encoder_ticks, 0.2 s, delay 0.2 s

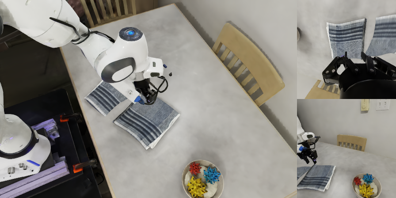R joints -5 8 5 -144 -10 157 -13, 485 2 121, 8 -5 -100, -35 94 -8, 58. Camera 290 -465 931, 22 47 -85, 91 -42 0
1991,2138,2110,408,1935,3829,1904,58

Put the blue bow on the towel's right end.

1872,2231,2052,576,2017,3732,1741,58
